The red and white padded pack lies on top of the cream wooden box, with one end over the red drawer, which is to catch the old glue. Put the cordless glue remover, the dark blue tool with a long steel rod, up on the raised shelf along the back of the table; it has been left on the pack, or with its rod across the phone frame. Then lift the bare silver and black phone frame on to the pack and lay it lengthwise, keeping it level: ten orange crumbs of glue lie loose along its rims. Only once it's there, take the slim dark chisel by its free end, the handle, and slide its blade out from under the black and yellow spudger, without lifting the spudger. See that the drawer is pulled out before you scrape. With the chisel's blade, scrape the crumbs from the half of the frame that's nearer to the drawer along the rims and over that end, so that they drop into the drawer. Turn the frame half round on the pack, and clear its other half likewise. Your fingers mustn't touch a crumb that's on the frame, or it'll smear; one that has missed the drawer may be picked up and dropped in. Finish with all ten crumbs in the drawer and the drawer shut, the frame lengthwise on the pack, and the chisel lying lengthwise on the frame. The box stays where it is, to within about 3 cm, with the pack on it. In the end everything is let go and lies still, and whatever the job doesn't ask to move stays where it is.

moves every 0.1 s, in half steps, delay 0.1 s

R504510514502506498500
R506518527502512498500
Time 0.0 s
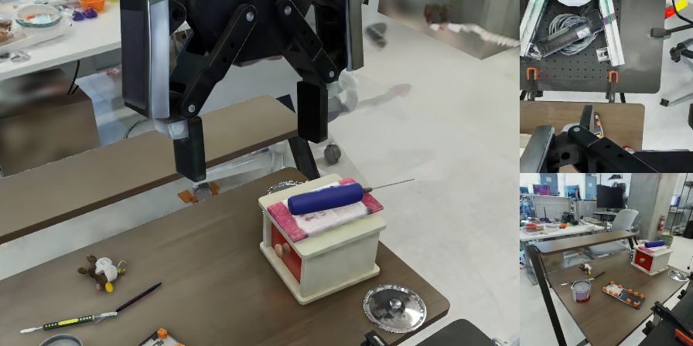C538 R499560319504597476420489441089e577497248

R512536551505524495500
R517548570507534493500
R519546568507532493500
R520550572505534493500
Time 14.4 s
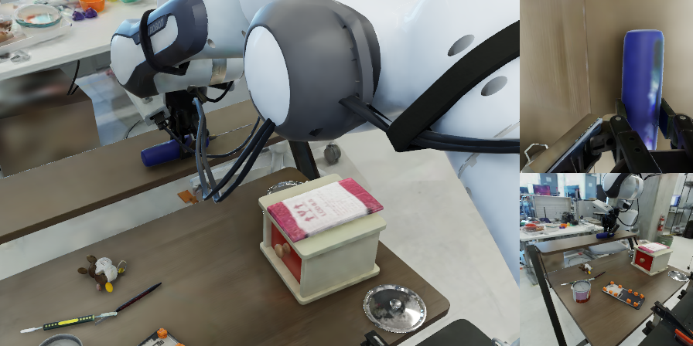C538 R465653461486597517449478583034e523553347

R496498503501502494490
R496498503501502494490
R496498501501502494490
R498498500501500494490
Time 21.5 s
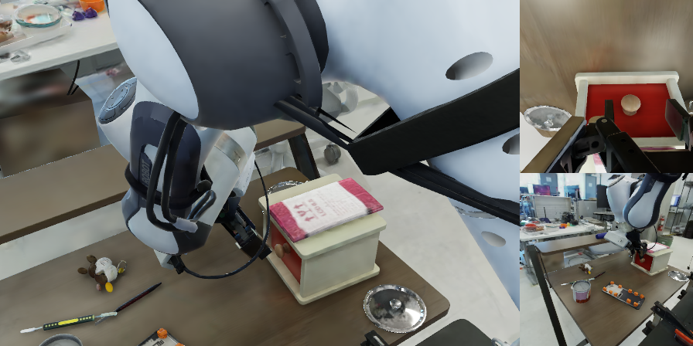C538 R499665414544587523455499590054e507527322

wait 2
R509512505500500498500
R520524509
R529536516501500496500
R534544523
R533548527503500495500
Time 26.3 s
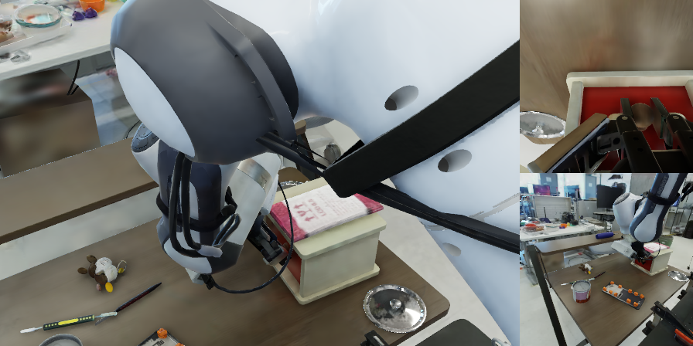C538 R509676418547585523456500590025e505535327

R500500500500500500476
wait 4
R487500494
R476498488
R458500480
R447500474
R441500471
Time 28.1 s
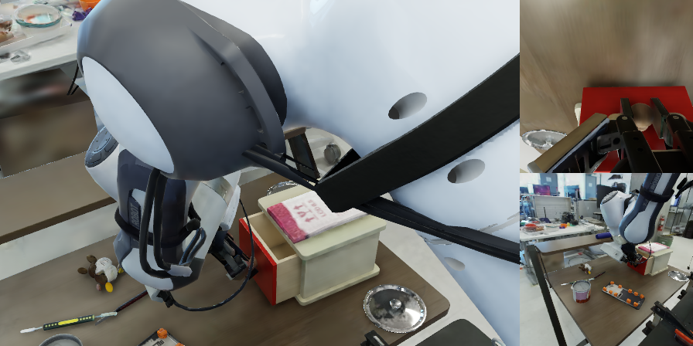C538 R495676410546586524454500589025e502535323

R475500496
R475500496
R479500497
R484500501
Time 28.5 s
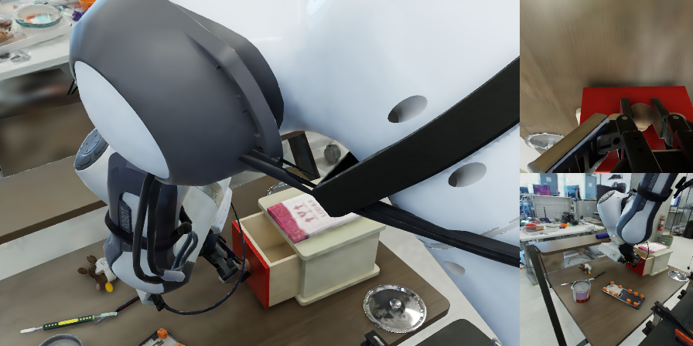C538 R492676409546586524454500589025e501535322

R488500502
R490500504
R491500506
R491500506
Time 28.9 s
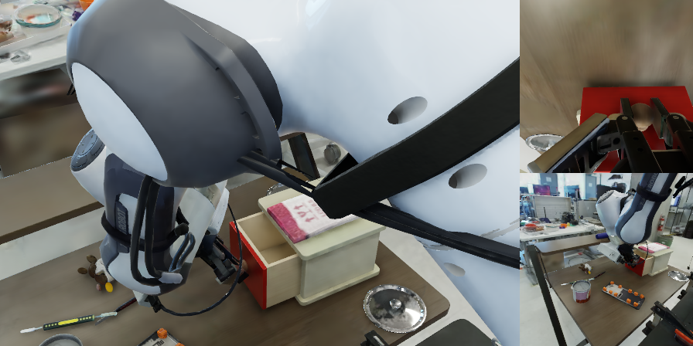C538 R491676409546586524455500589025e501535322

R493502505
R495504507
R499504508
R503504508
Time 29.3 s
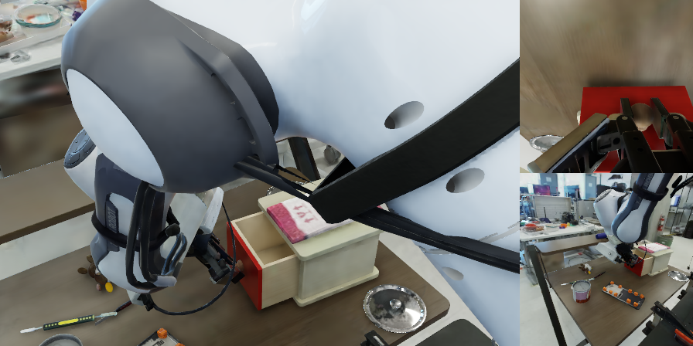C538 R490676408546586523456500590025e500535321

R503502508
R503500508
R501500506
hold
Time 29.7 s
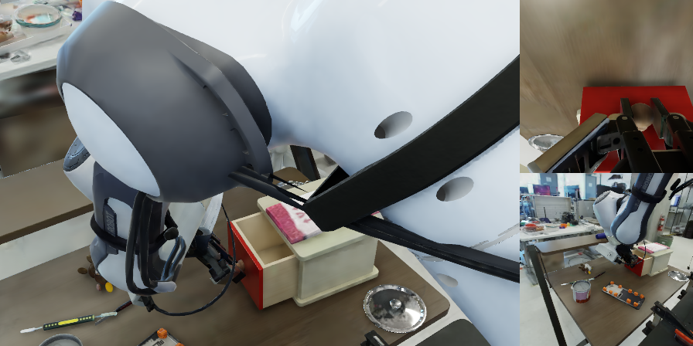C538 R490676409547585523456500590025e499536321

hold
hold
hold
R498500500500498500520
R498500500500498500520
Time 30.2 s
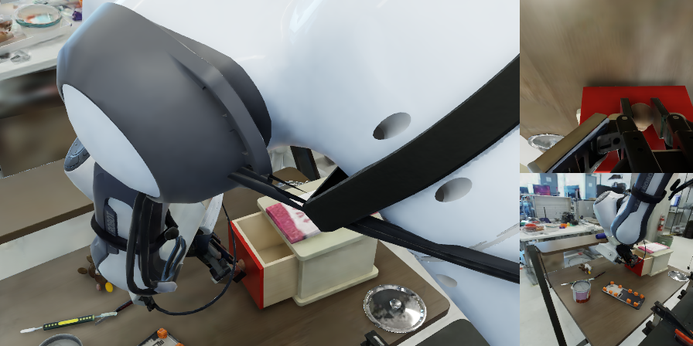C538 R490676409548585523456500590025e499536321

R498500500500498500520
R500500498500500500513
R495488493
R490476487
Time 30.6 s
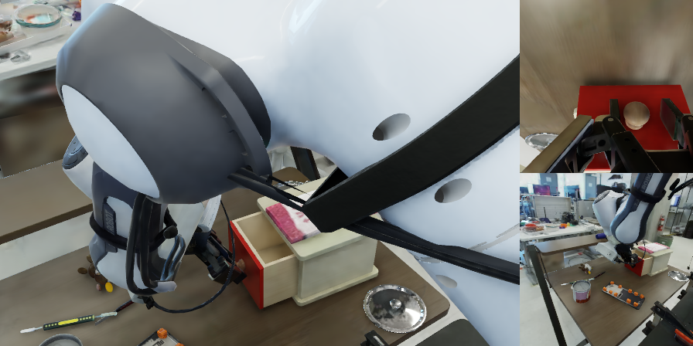C538 R490675410547585524456500590045e499536321

R479450481
R472428474
R473410472496500501500
R477402469494498501500
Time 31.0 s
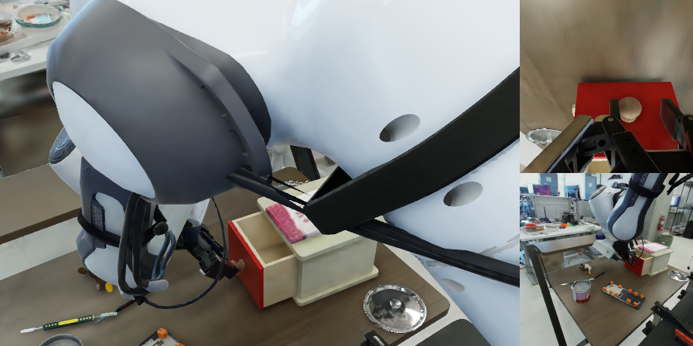C538 R486671409547584525455499589045e499534319

R510424474486488500500
R539448478480478501500
R545478466474470502500
R536494458470464503500
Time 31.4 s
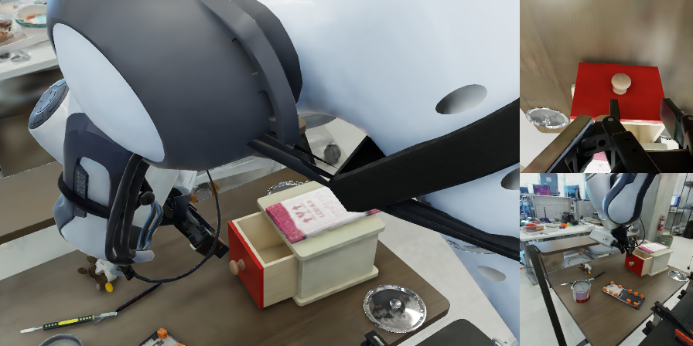C538 R484660409546585524448504585045e502528316

R512504449469458507500
R494506446469456509500
R487504443471454511500
R485502446473454510500
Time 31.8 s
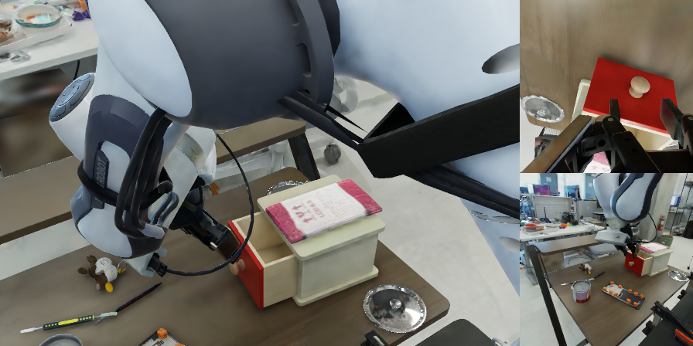C538 R487662405543588520434515574045e505524318

R487500445473452510500
R488500447473452510500
R490500447476452512500
R490498449476452512500
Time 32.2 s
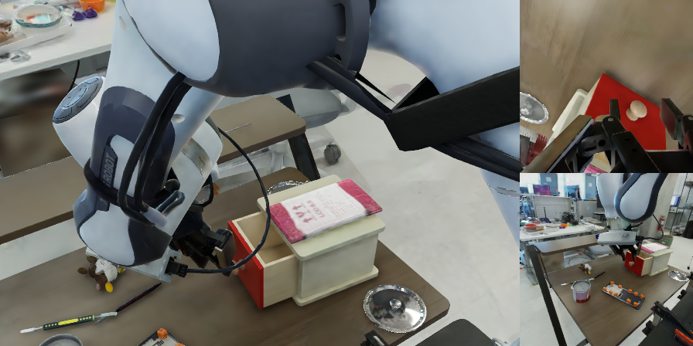C538 R483664399536592517417523551045e509522319

R490498449478452512540
R490498449478452512540
R488498447480452511540
R488496447480452513533
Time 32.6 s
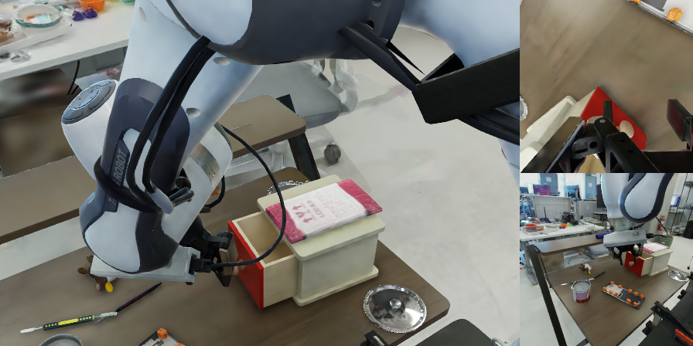C538 R481666394530594513408526529056e512520320

R488496449482450513524
R488496449482450513516
R490494449484450513507
R490494449484450515500
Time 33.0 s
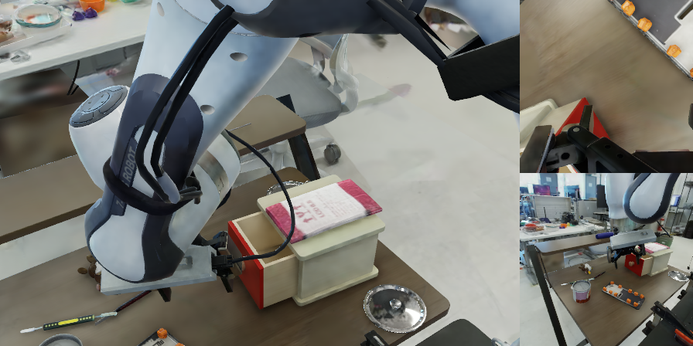C538 R479668389524597510403524503090e515519322

R490494451486450514500
R490494451486450514500
R488494451486450514500
R488492451488450516500
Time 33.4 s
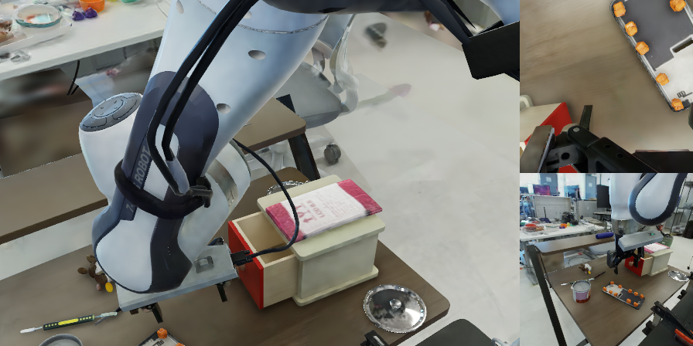C538 R476670383517598506405518476089e519518324

R488492451490450516500
R490492453490452516500
R494488462494466513500
R495486466496468513500
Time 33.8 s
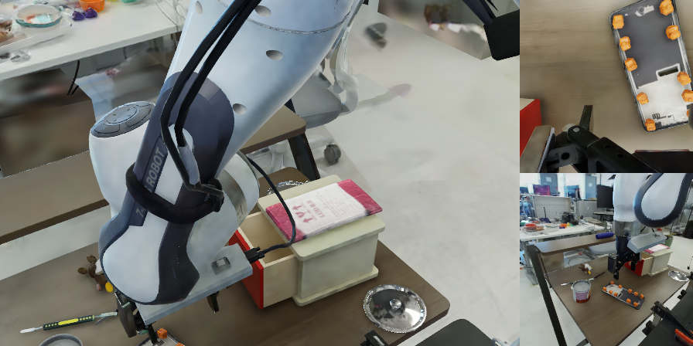C538 R473672377510600502414510449089e522518326

R495486470498470511500
R495486468498472511500
R496486472498478511500
R496486474498478511500
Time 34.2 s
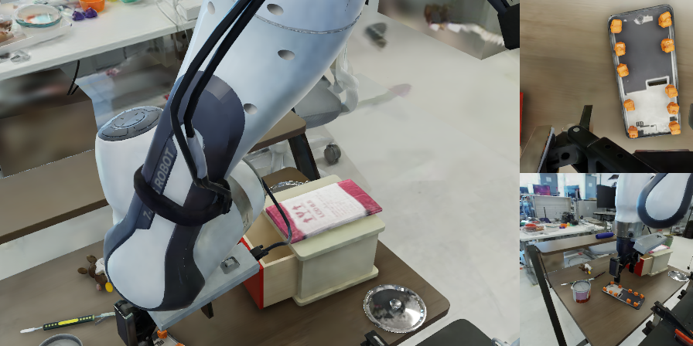C538 R472672374507600501422506438089e524518327

R496488474500476510500
R496490474500476512500
R498488476500482510500
R499488482499490508500
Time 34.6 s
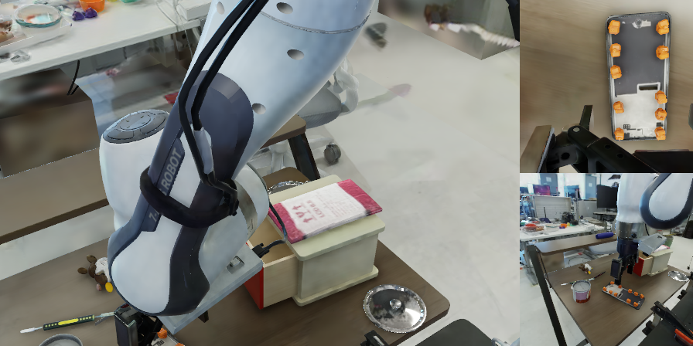C538 R471672372503600499430502429089e526518328

R500486488501494506500
R500486490503498506500
R500486490
R500486490
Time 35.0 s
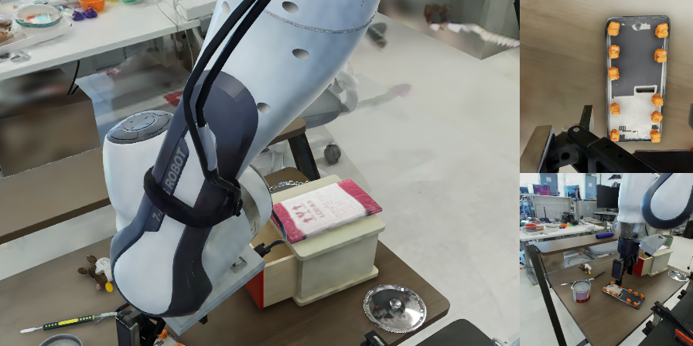C538 R471673371502600499432500426089e527517329

R502486489
R503488493
R503490495
R502494498
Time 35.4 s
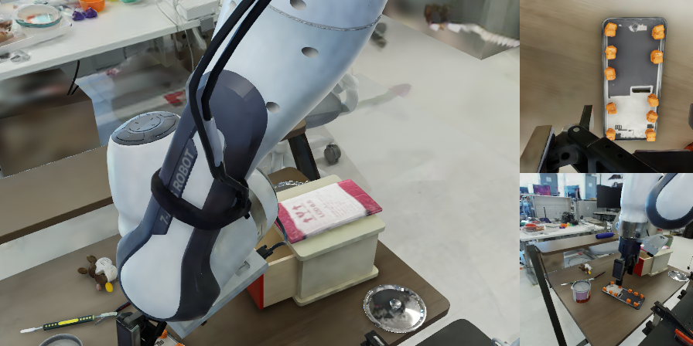C538 R471671370500600499433500426089e528516328

hold
hold
hold
hold
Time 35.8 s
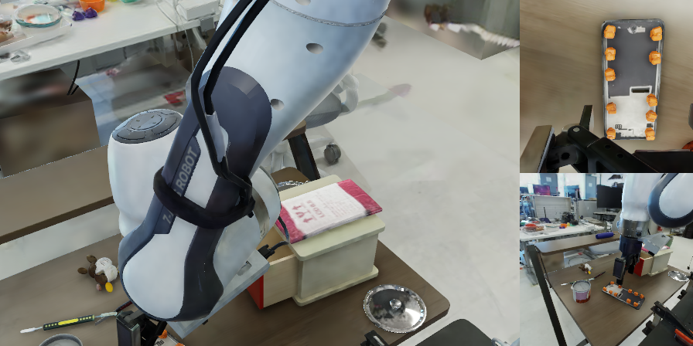C538 R471671370500600500432500426089e528516328

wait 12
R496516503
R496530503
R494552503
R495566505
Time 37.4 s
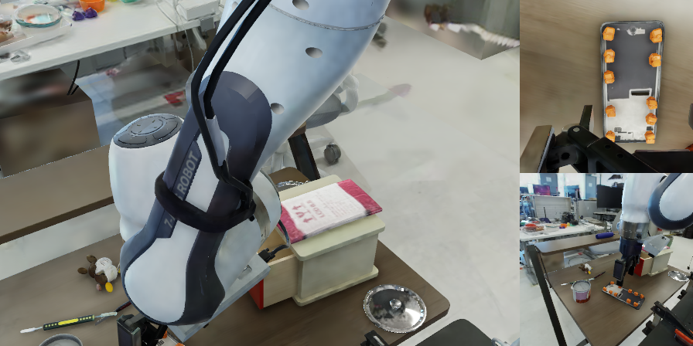C538 R472673369500600500432500426089e527517329

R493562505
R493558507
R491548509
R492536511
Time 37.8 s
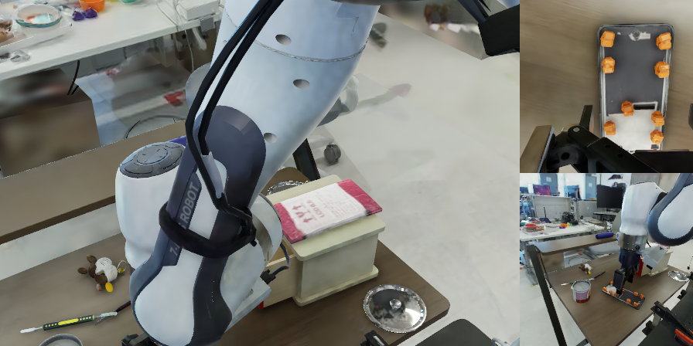C538 R472680368500600499432499426089e524522332

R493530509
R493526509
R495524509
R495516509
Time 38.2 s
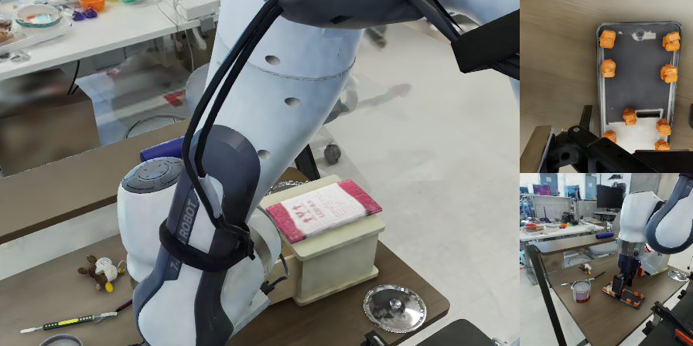C538 R472686368500600499432499426089e522526334

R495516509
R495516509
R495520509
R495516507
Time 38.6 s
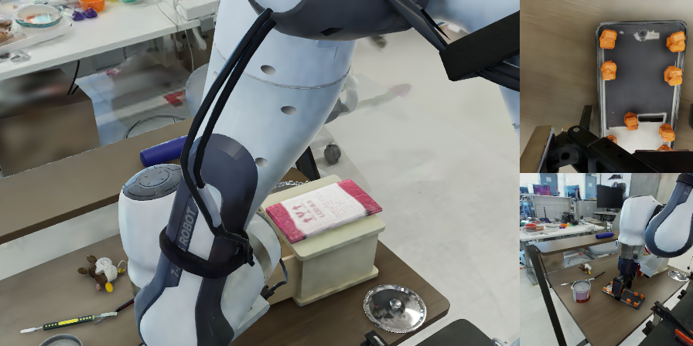C538 R471688369500600499432499426089e521528334

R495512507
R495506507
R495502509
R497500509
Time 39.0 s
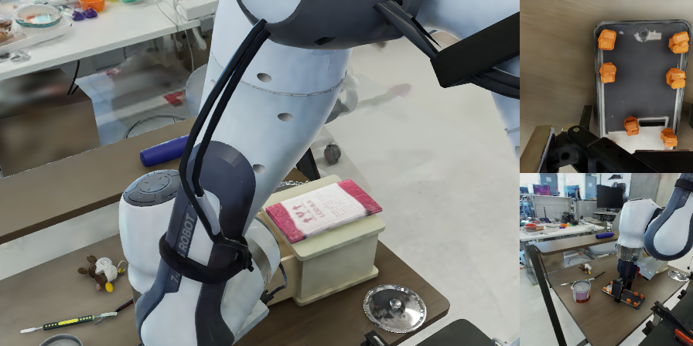C538 R471690368500600499432499426089e520529335

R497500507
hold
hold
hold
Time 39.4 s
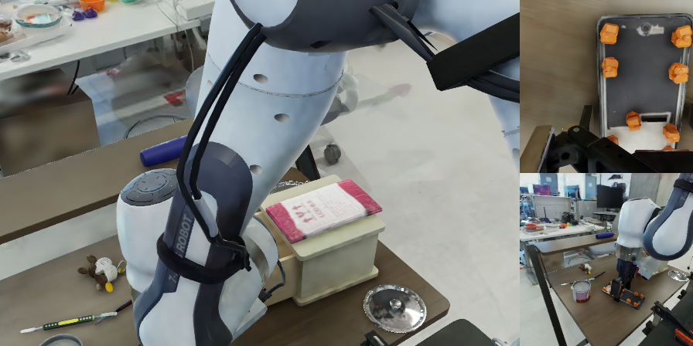C538 R471690370500600500432500426089e520529335

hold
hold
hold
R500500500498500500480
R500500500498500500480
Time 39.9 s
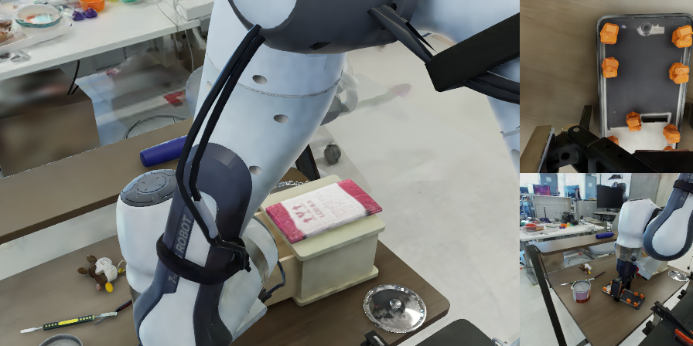C538 R471690370500600500432500426088e519530335

R500500500498500500482
R504504497498500500492
R507506495498500498495
R507506495498500498495
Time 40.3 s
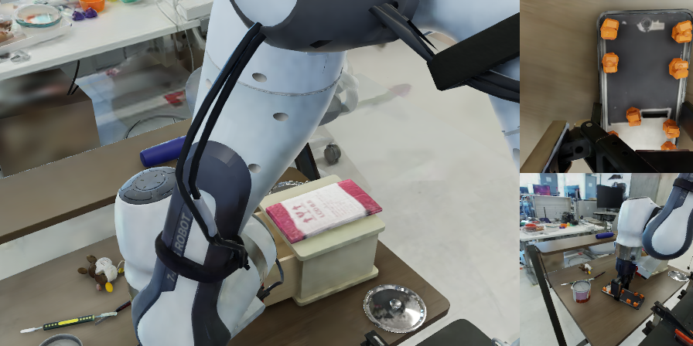C538 R470689370500600500432500426074e520529334

R507506495498500498495
R507506495
R507506495
R507506495
R507506495
R507506495
R507506495
R507506495
R507506495
R507506495
R507506495
R507506495
R507506495
R507488495
R507470495
R510442498498502498490
R512414502498506498490
R530394513498520498490
R548384521495532497490
R565388526495544497490
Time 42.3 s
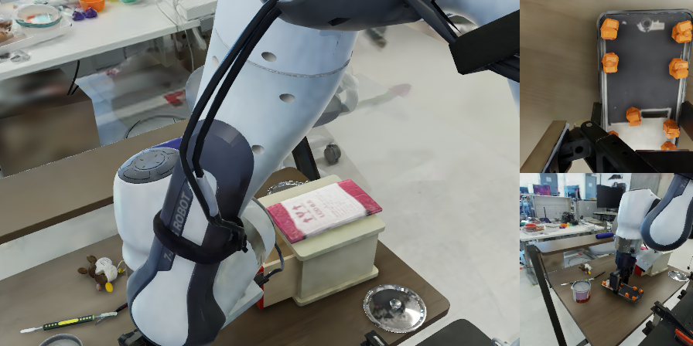C538 R470682374499600501429500430074e523525333

R571396527495550497490
R573404525495554497490
R570410521495554497490
R568414522493554497490
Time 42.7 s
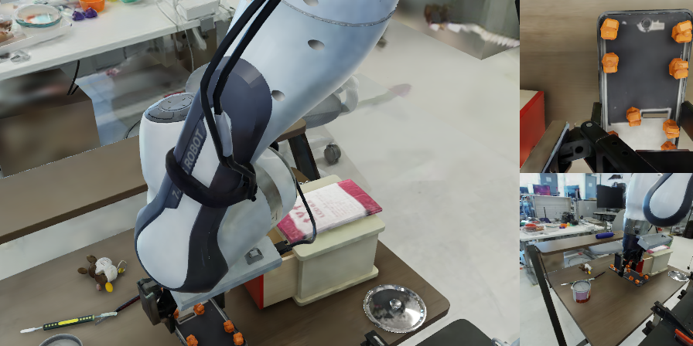C538 R477671382499600502415500447074e529518330

R568418522494556499490
R569422524496556499490
R571428525496556499490
R569436524494556499490
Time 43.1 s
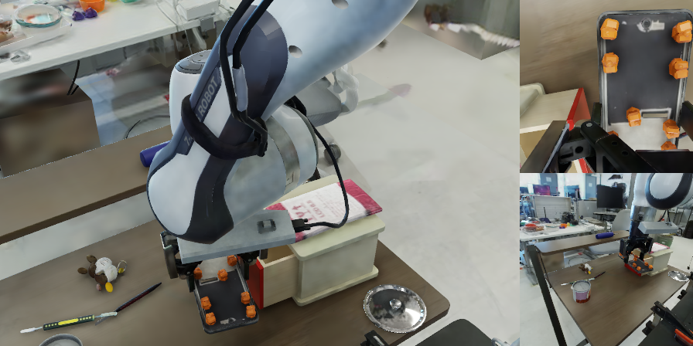C538 R486661391499600502403499476074e535512327

R567444524494556499490
R563454526494556499490
R562464531494556499490
R558472533494556499490
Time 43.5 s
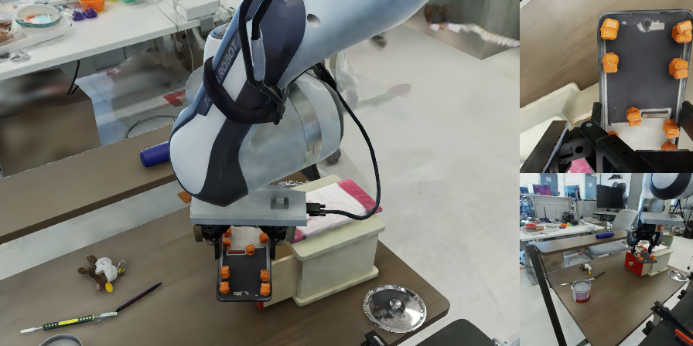C538 R495656397499600502400499504074e538509325

R554476536494556499490
R553480538494556501490
R551484539494556501490
R549488541492556501490
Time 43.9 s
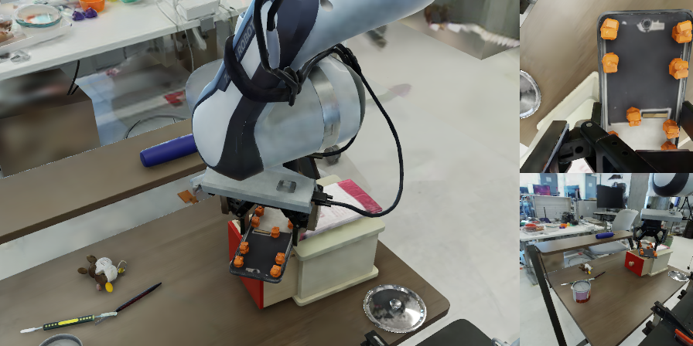C538 R504654405500600503405499532074e539509325

R549494543492556503490
R548496545492556503490
R548498545492556503490
R546496545492556503490
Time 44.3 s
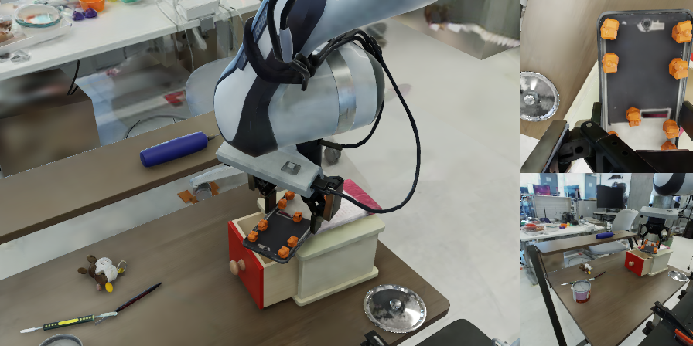C538 R513653413501600503418499558074e540511327

R541496542492552503490
R527496530492540503490
R522496525492534503490
R517496520492532503490
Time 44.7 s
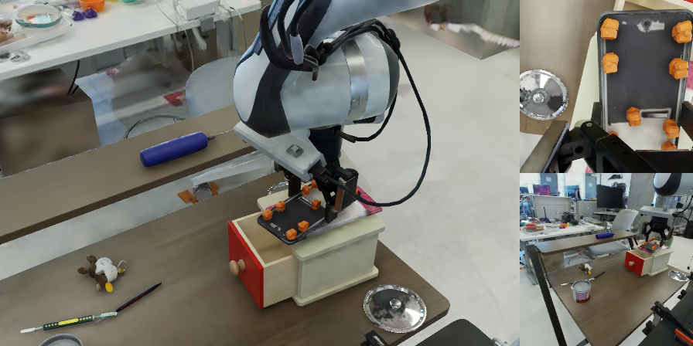C538 R520653419501600503433499574074e540513330

R517496518492530503490
R516496514494526503490
R509496509495520505490
R507494505493516505490
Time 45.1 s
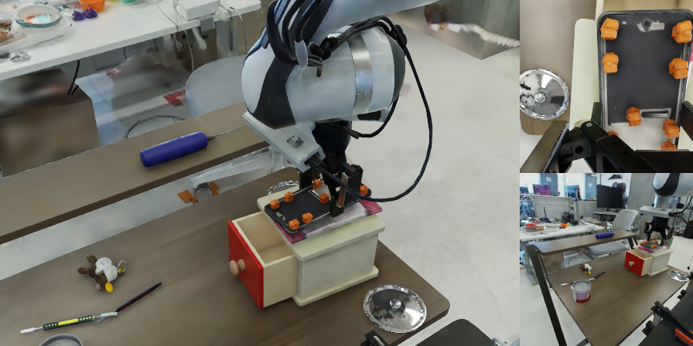C538 R524653424502600503445498584074e540515332

R505494505493516505490
R507494505492516503490
R509494507492516503490
R507494505493514505490
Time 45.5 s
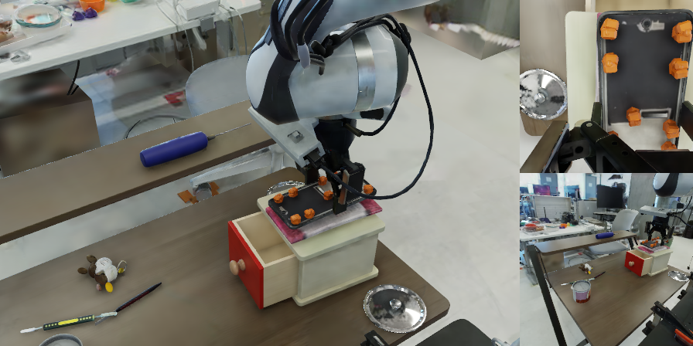C538 R526653426502600503451498587074e540515332

R502494500493510505490
R497496496493508505490
R495496493493506505490
R494494491493504505490
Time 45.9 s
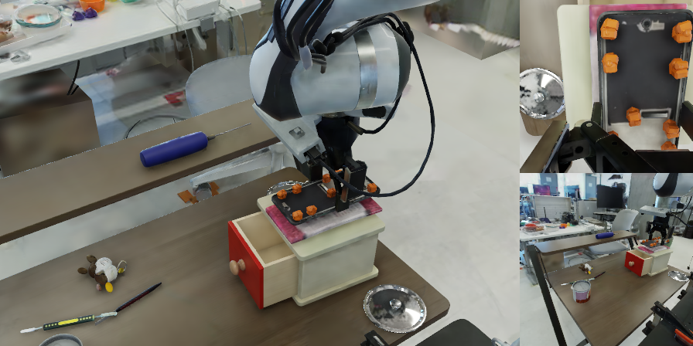C538 R527653427502600503455498589074e540516333

R494494491493504505490
R494494491493502505490
R497492492494502503490
R497494494
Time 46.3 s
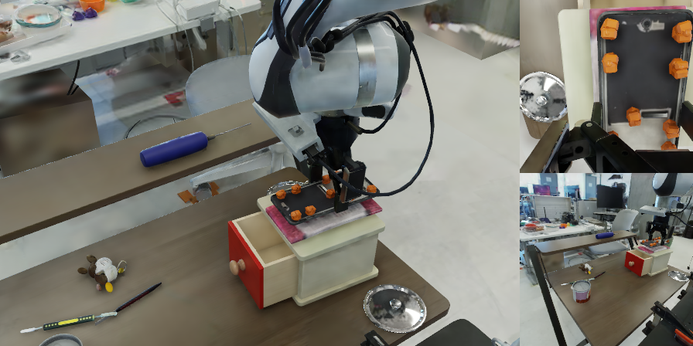C538 R526653426501600501456499590074e540516333

R497496496
R497498496
hold
hold
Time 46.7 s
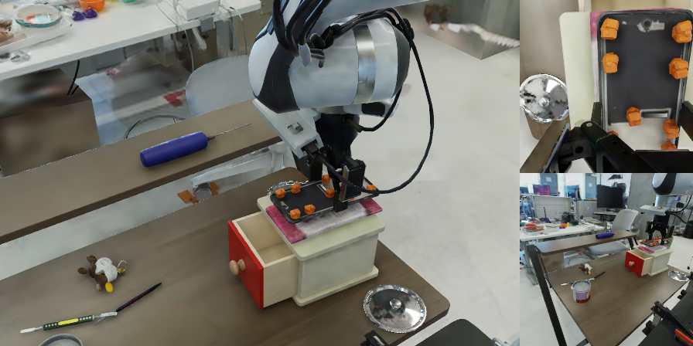C538 R526653426500600500457500590074e540516333

hold
hold
hold
R499506496
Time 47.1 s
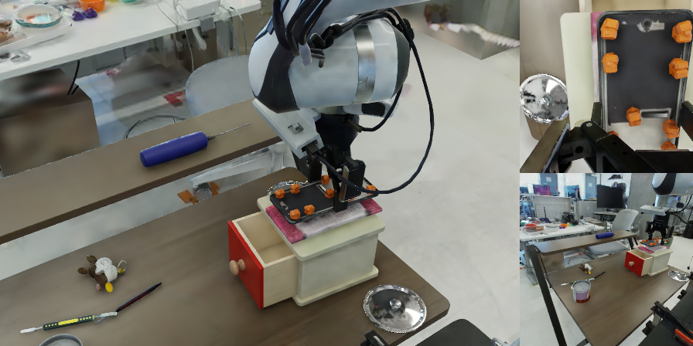C538 R526653426500600500457500590074e541516333

R497512496
R497518494
R497520494
R499524496
R500526498
R500526500
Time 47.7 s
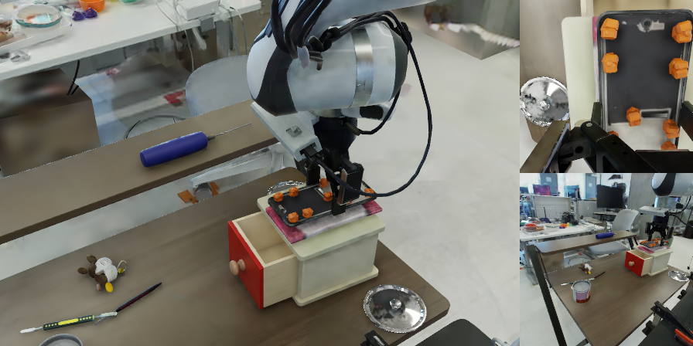C538 R525654425500600499456501590074e540517334

R500526502
R501522504
R501518506
R501514508
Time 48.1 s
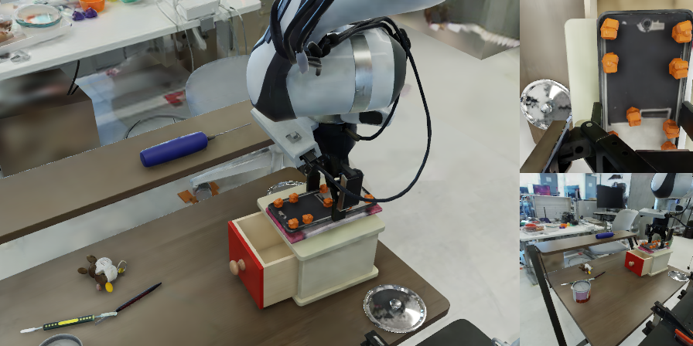C538 R525656424500600498457502590074e540517334

R500512510
R500510510
R499510508
R501508504
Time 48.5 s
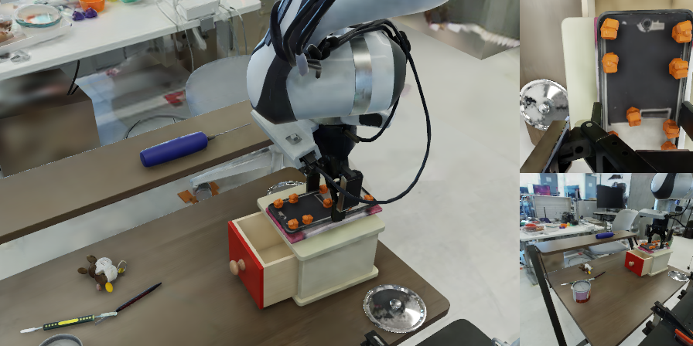C538 R525657425500600499457501590074e540518335

R500504502
hold
hold
hold
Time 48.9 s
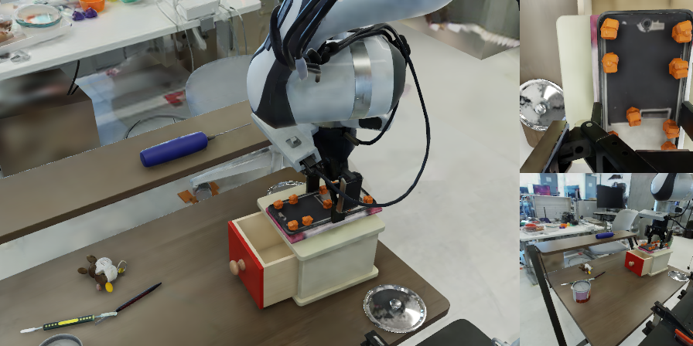C538 R525658425500600500457500590074e540518335

hold
R500500498500500500516
R500500498500500500516
R500500498500500500516
R500500498500500500507
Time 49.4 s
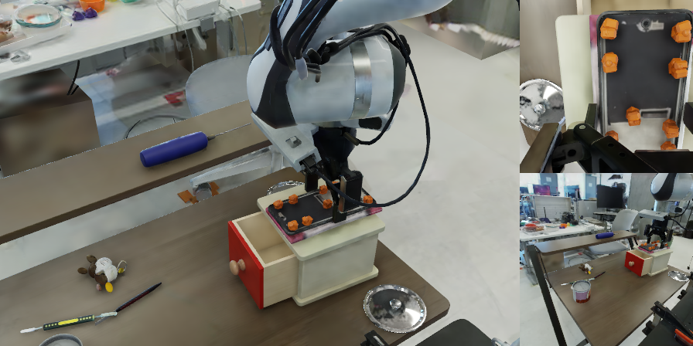C538 R525658426500600500457500590082e540518335

R500486498
R500472498
R500452498
R499436496
R492428489
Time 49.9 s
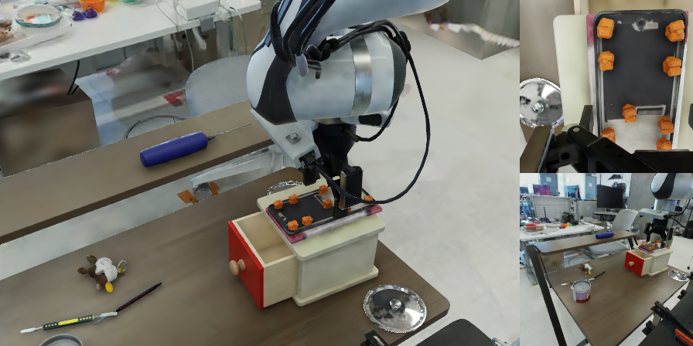C538 R525656427499600501457498590090e540517334

R485428480496498499500
R458444468493494497500
R437462459493492497500
R441478461493492497500
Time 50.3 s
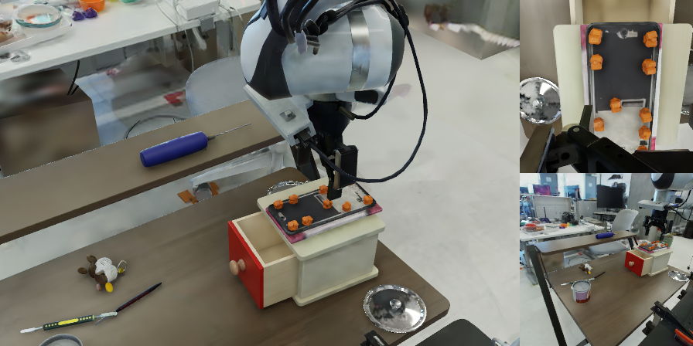C538 R522648428498600502456497590090e540514331

R435490460495494495500
R433494460495494495500
R425496461495492495500
R446494468495494495500
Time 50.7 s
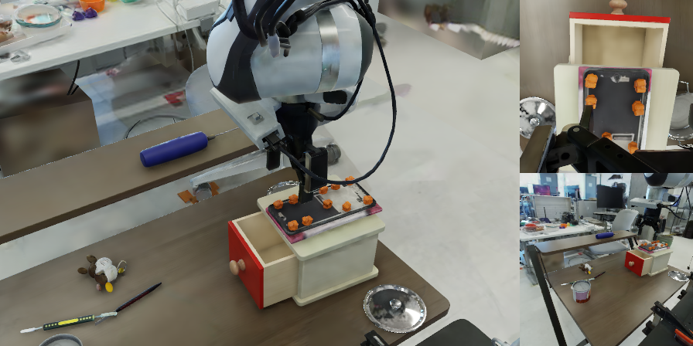C538 R509646423497600502450497587090e537513329

R447500472497494492500
R443506473497494492500
R433514472497494492500
R448514480497496492500
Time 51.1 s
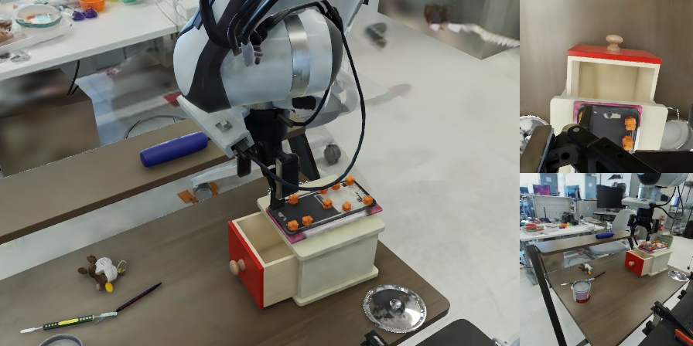C538 R500647420497600501446497584089e534513328

R447524484497496492460
R444534491499494492460
R432542493499494494462
R447536500501496494471
